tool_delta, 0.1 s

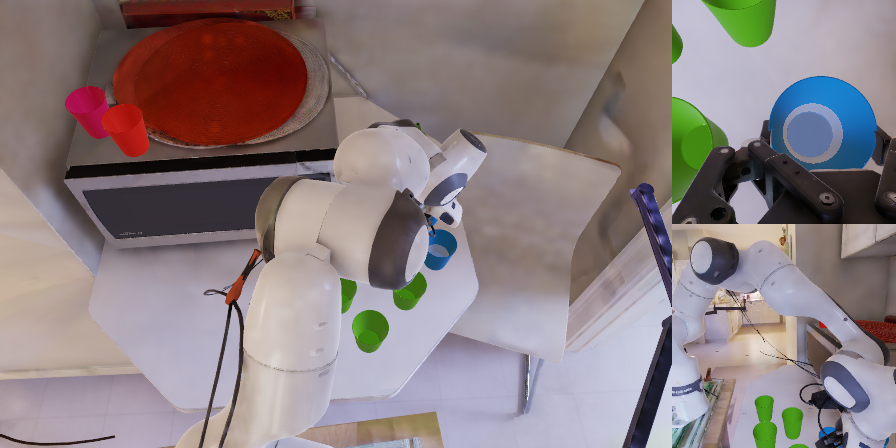R 105 1033 610, -46 86 -19, -38 0 92, 76. Camera 1093, 0 84 55, 100 0 0

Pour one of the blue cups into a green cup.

R500500500500500500466
